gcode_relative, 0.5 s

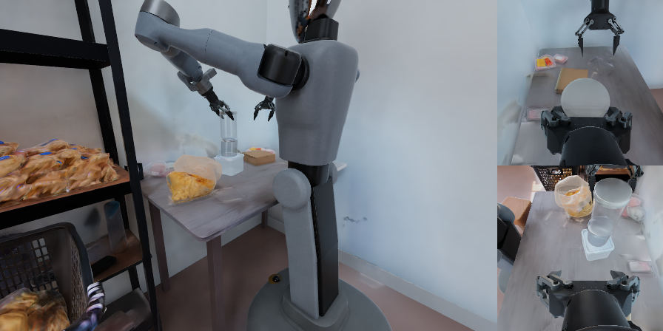R 430 -219 275, 0 50 -87, 100 0 0, 102. L 496 -34 293, -5 -65 -76, -100 9 -1, 88. Camera -383 712 397, 67 -68 -30, -72 -70 0

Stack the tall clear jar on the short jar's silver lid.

T1 G91 G1 X0.0 Y0.0 Z0.0 A0.0 B0.0 C0.0 S103.2
T2 G91 G1 X0.3 Y-0.8 Z1.3 A-0.2 B-0.1 C0.0 S103.2
